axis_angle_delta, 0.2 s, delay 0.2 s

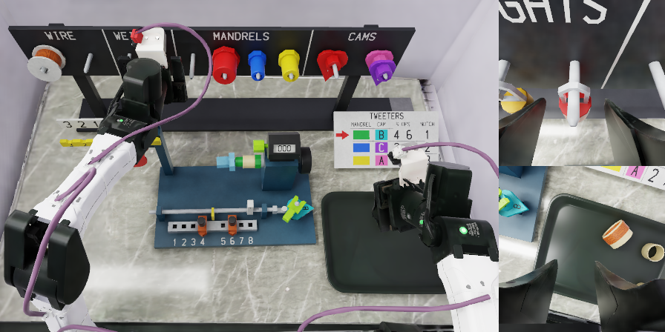R 268 -305 191, 62 17 -76, 27 -96 1, 47. L 562 173 251, 95 0 -30, 0 -100 0, 74. Camera -24 5 951, 46 -3 -89, -2 -100 3

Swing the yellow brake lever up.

right position: 0.0 0.0 0.0; rotation: 0.83 0.23 0.50 0.1; gripper: 4.6
left position: -5.7 -0.1 1.6; rotation: -0.99 0.10 0.05 3.9; gripper: 7.4
